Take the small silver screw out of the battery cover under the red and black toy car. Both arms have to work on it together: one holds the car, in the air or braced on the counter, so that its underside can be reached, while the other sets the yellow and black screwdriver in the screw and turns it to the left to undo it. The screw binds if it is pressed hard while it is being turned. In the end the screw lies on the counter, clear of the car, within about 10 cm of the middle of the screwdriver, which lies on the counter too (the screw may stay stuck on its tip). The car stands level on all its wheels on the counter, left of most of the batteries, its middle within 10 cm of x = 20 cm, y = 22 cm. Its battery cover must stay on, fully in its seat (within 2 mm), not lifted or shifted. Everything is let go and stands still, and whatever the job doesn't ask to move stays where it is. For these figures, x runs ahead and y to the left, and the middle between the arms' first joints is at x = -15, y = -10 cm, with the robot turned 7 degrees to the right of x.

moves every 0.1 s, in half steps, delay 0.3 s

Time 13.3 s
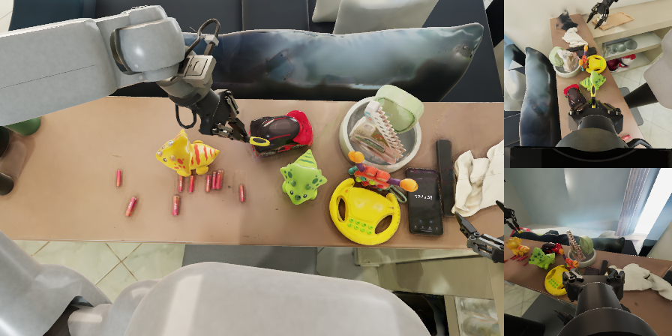C574 R612675282478558579596500526090e589641140 L497670314548586484469499405012e391577282

R493498508500496500500e508498503
R472494530504488498500e529492516
R442486558506476498500e556484534
R405484578508464499500e584474555
R372482592510452499500e603468578
R342484594510446501500e613464601
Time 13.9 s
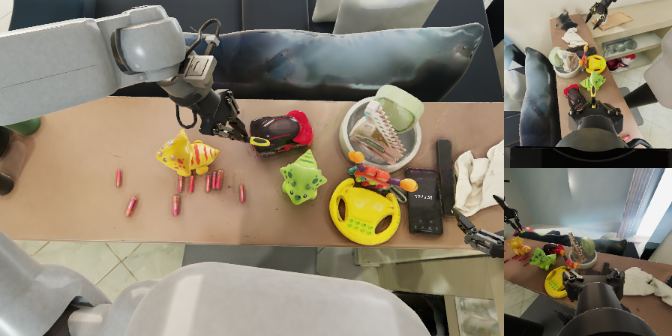C574 R609673286475556579595499531090e593640143 L497670314548586484469499405012e391576282

R315484588510442505500e614462623
R296488569510440507500e607462639
R285490548509440511500e594466650
R283492524505442514500e576472657
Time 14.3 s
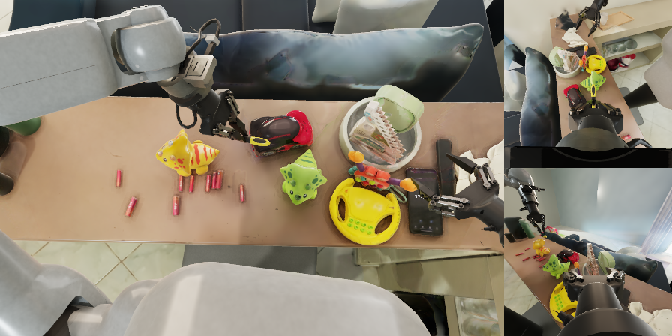C574 R584668304451550572581495559090e611634158 L497670314548586484469499405012e392576282

R296494503503446516500e558478655
R317494486503454516500e541482642
R348498478501462514500e526486621
R386498473499470512500e514492595
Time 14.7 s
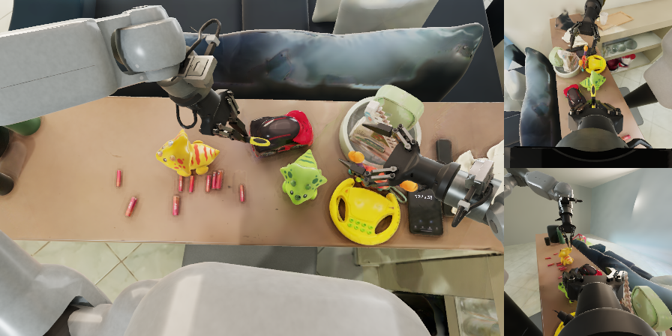C574 R544665313423539550553496584090e627629185 L497670314548586484469499405012e392576282

R431500482499482508500e506498560
R472502494498494502500e502500526
R492502499
hold
